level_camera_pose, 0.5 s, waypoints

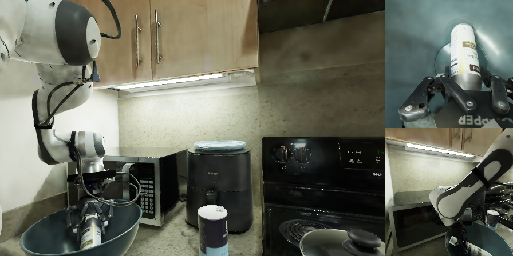R -314 327 563, 26 84 -48, -88 0 -47, 62. Camera 391, 0 1 100, 100 2 0
R421582391526584452412500453062

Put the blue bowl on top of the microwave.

R422580390525584452412500453080
